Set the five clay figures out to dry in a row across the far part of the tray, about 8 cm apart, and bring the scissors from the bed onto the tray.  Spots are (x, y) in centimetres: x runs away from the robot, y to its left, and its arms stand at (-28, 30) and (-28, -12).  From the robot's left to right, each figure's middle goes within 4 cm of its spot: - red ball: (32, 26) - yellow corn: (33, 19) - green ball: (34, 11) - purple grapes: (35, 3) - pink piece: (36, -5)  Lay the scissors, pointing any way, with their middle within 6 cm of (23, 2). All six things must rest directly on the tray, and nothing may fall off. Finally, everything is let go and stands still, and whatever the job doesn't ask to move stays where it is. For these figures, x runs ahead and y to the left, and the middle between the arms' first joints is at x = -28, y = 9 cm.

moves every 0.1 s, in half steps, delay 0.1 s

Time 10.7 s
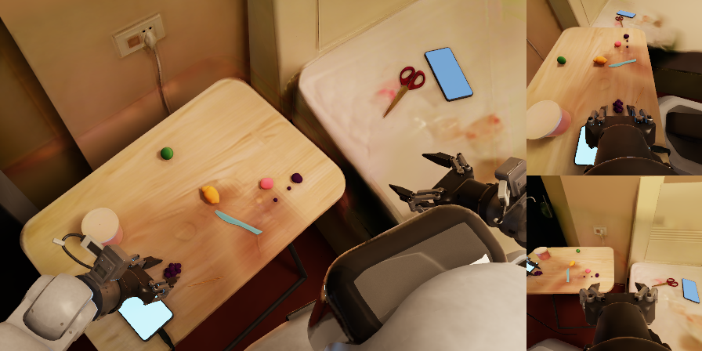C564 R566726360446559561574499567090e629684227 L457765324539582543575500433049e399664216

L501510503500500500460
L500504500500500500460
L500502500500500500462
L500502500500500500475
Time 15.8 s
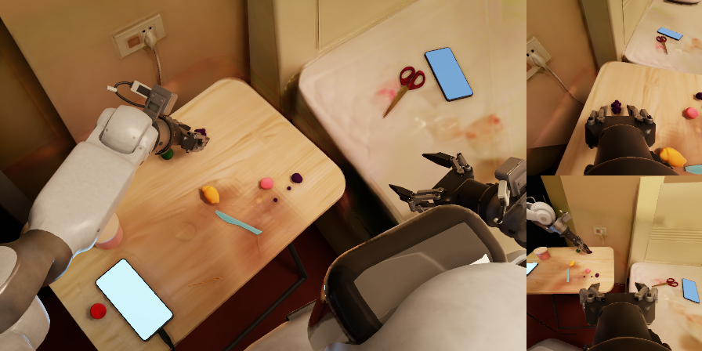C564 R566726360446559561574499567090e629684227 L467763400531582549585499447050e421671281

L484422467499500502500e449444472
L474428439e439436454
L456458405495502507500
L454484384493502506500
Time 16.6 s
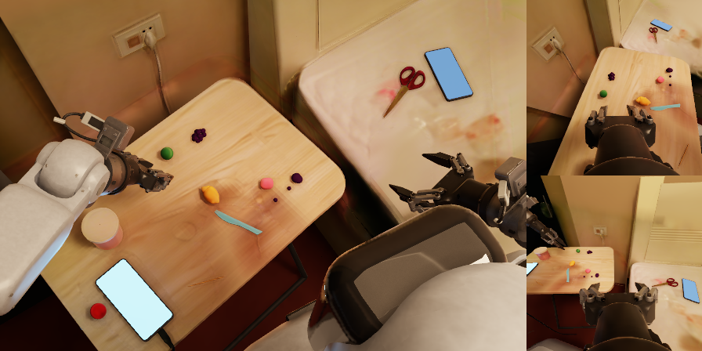C564 R566726360446559561574499567090e629684227 L451748366527586543585499448050e400656254

L453494377491502505500
L451496376491502505500
L449496376491500505500
L453494377491500505500
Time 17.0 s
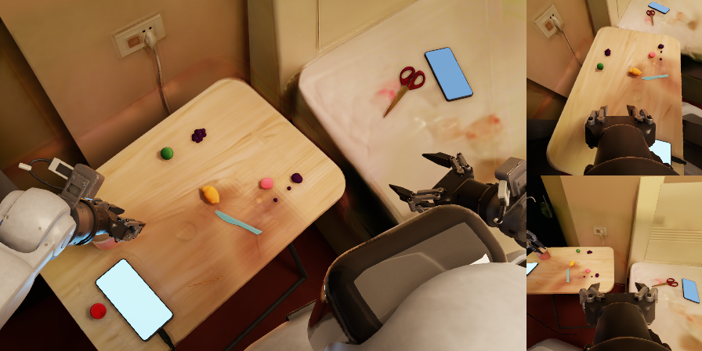C564 R566726360446559561574499567090e629684227 L440748341523590538585500448050e395647234

L450494378491502505500e500460398
L450494378491502505500e508462395
L451496385494500504500
L459500393495500502500
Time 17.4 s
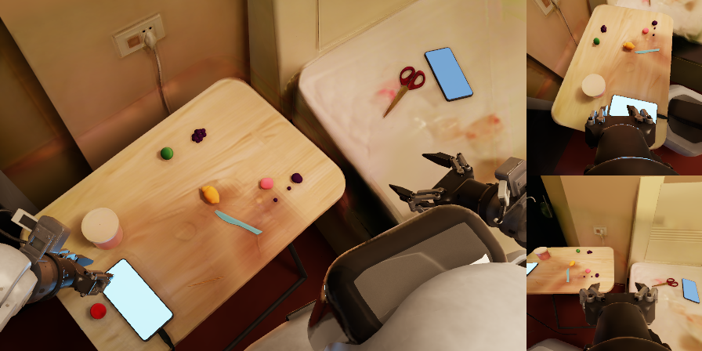C564 R566726360446559561574499567090e629684227 L428747316520593532585500447050e395640213

L468514417
L476524440497500501500
L492530468
L504532491
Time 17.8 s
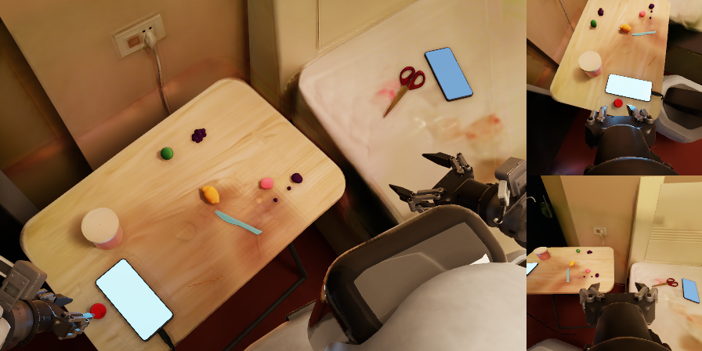C564 R566726360446559561574499567090e629684227 L422750301519593530585500447050e399638199

L506520501
L503508497
hold
hold
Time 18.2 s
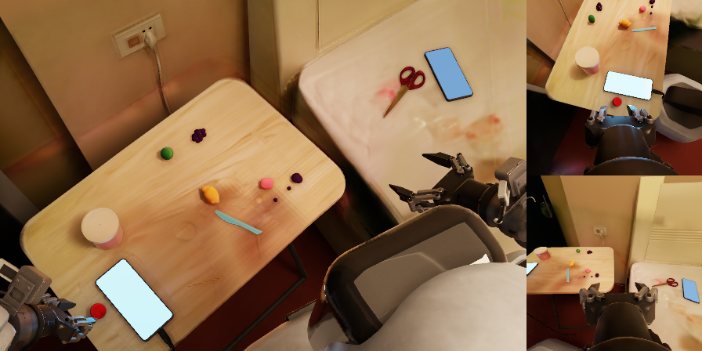C564 R566726360446559561574499567090e629684227 L422753301519594530585500447050e398639201

L503512503
L505524509
L509542510
L510552513
L509548508
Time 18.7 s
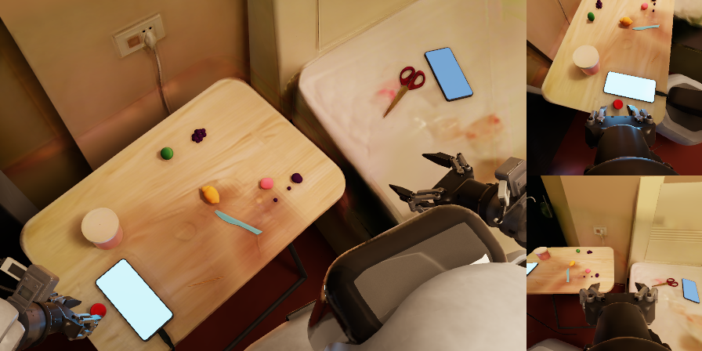C564 R566726360446559561574499567090e629684227 L424759303519593530585500447050e397640205

L506536507
L503524503
L504514502
L502508501499500502460
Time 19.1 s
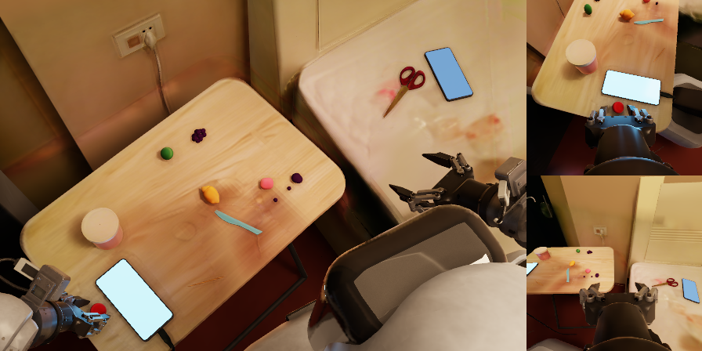C564 R566726360446559561574499567090e629684227 L425766305519594530585500447050e396642211

L500502500500500500460
L501500498498500499460
L499500497500500500477
L500500500500500500477
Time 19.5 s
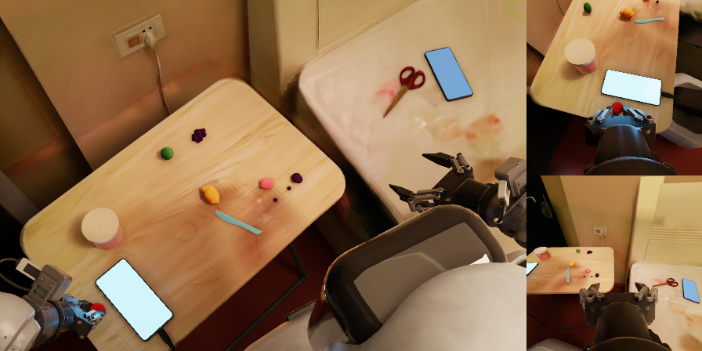C564 R566726360446559561574499567090e629684227 L425766305519594530585500447024e396642211

L500500500500500500477
L501490498
L501478498
L499458502
L498444506
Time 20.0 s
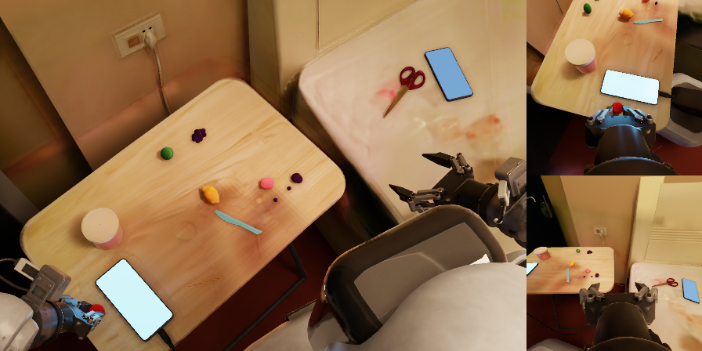C564 R566726360446559561574499567090e629684227 L425764304519594529585499447024e396642210

L499452508
L499464506
L501480503
L498490504
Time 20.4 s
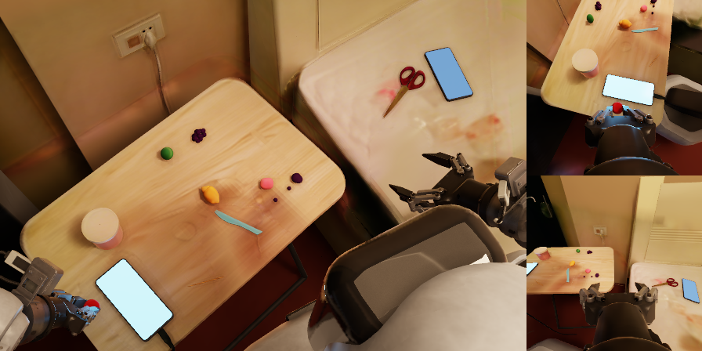C564 R566726360446559561574499567090e629684227 L425756304519594529585499447024e397640206

L499496502
L499498502
L498498504
L498496504
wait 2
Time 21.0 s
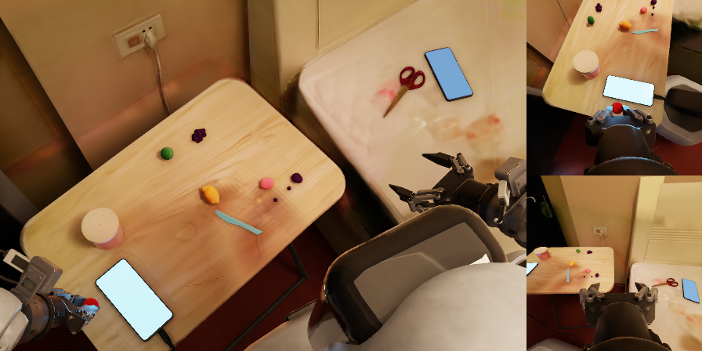C564 R566726360446559561574499567090e629684227 L425755305519594530585500447024e397639206

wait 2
L500488500500498500490
L500474500
L499458522500492500490
L498450545500490500490
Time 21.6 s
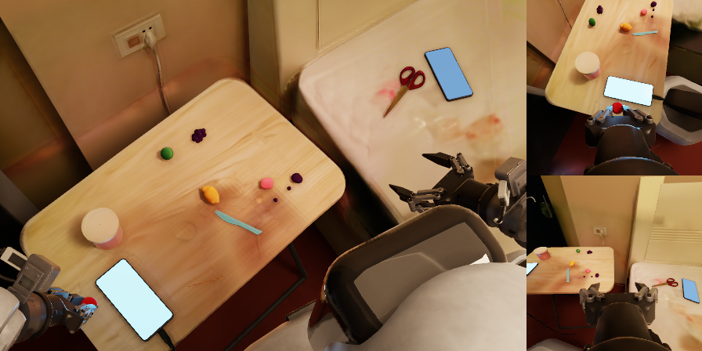C564 R566726360446559561574499567090e629684227 L425752305518594529586500449024e397638206

L495462583502486501490
L488482604502480501490
L480496611501478503490
L481502614499476502490e496476625
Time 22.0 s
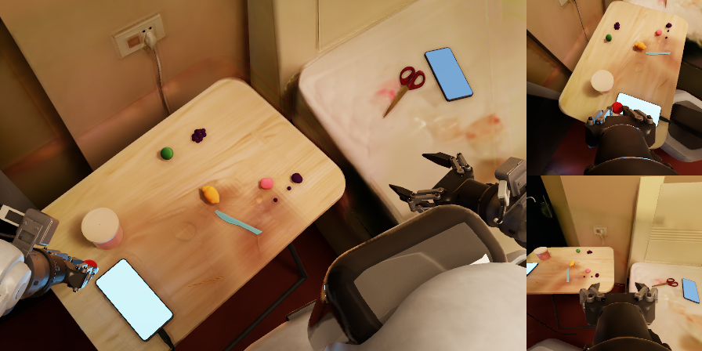C564 R566726360446559561574499567090e629684227 L424745322515593532592499460024e394633221

L482504617499474502490e504480626
L479502619500472504490
L481508616499474502490
L485512616500476500490
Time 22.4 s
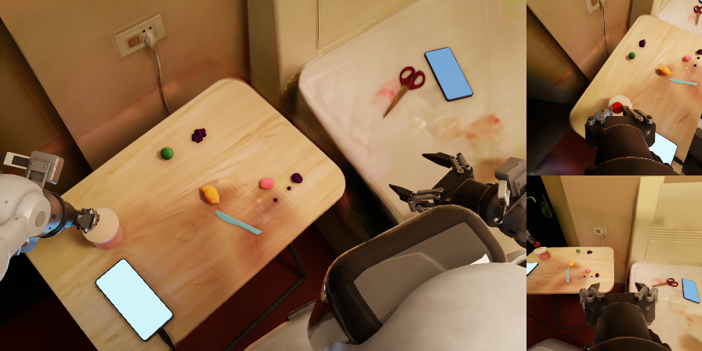C564 R566726360446559561574499567090e629684227 L422745347508594534598500479024e396631245

L482536597499478502490
L487558580499480502490e535520596
L490578544500484500490e532520573
L486580518499490502490
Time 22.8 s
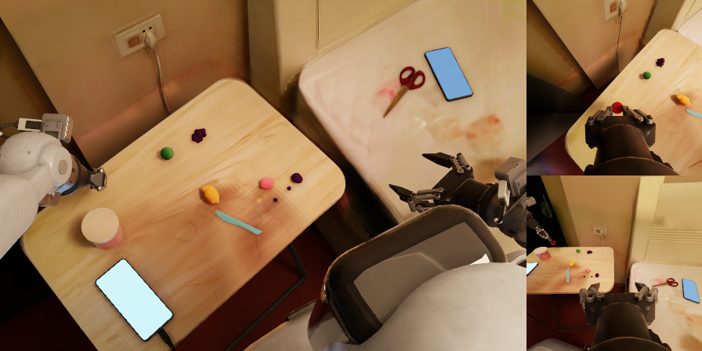C564 R566726360446559561574499567090e629684227 L421753366503593536600499493024e401635264

L488570497497494501490
L496550498
L496528498e513494525
L497520497e513482525
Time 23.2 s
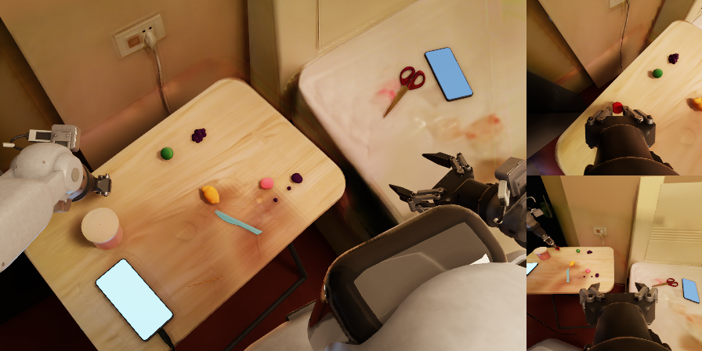C564 R566726360446559561574499567090e629684227 L420764367502594535600499497024e404640270

L494508499499500502526
L496502500499498502526
L497500501500498500521
L499500502500500500506
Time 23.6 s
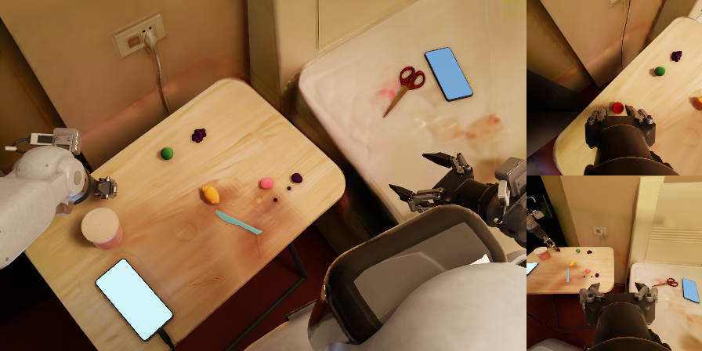C564 R566726360446559561574499567090e629684227 L419766367501594535600500497045e406638272

hold
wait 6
L501488498
L501474498
L512452498
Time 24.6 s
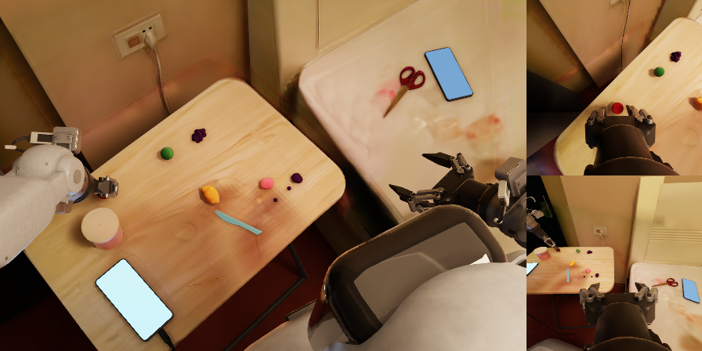C564 R566726360446559561574499567090e629684227 L419765367501594535600500497047e406636272

L522438499500496500500e500446496
L557444499503492499500e504452502
L579460493504490502500
L612486483504486500500
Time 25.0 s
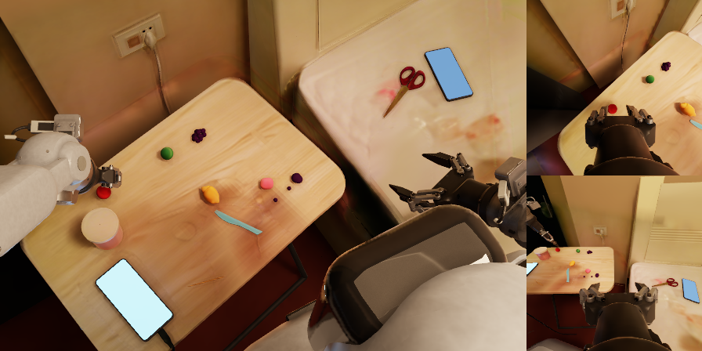C564 R566726360446559561574499567090e629684227 L425754366498593536600501503047e406629272

L626496485507484499500
L635506480503482497500
L630508477503480497500
L625504482505482498500
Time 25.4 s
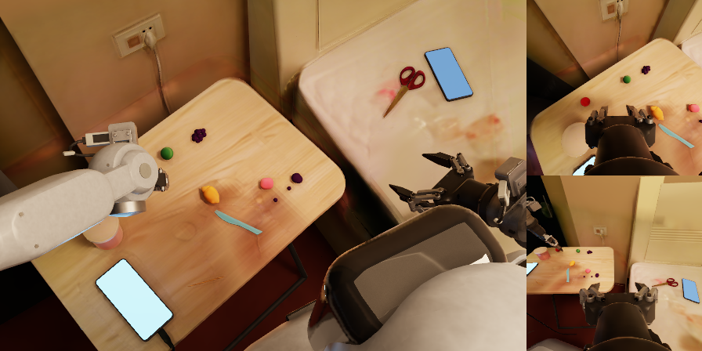C564 R566726360446559561574499567090e629684227 L448753364492592539598501518047e409632277

L622506479503484499500e531554544
L606506482503488499500e530554537
L592508483502492496500
L562504488501494498500
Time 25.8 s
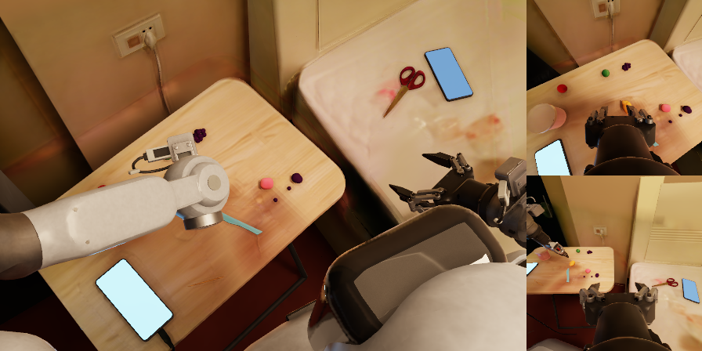C564 R566726360446559561574499567090e629684227 L469753361487590541596501529047e415640286

L544502493
L521502496
L509502495e499514497
L500502496e496512494
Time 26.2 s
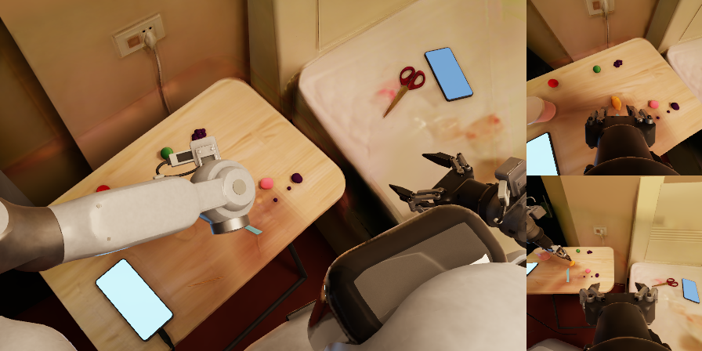C564 R566726360446559561574499567090e629684227 L477754360487590541595500531047e419642290

L502502496
hold
hold
L498514504
L496524509
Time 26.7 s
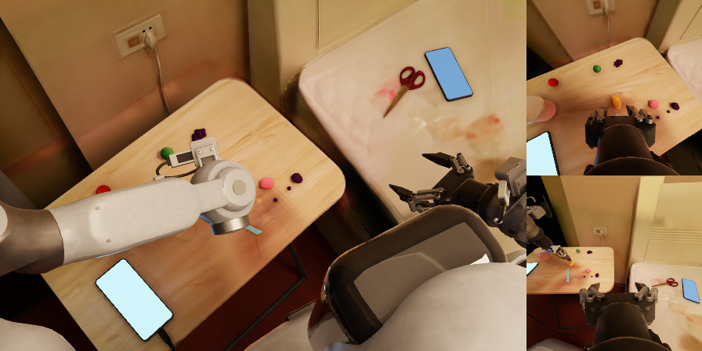C564 R566726360446559561574499567090e629684227 L477754360487590541595500531047e419644289

L491540516
L489552519
L488548517e507544499
L490538513e504542495
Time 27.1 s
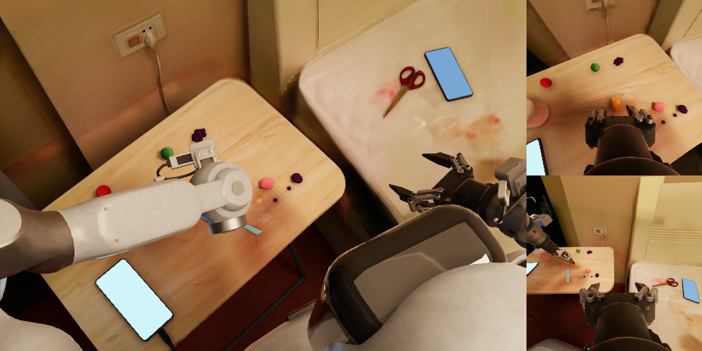C564 R566726360446559561574499567090e629684227 L476762363487590541595500531047e420648290

L494524508
L497514507
L499504506500500500460
L501502503500500500460
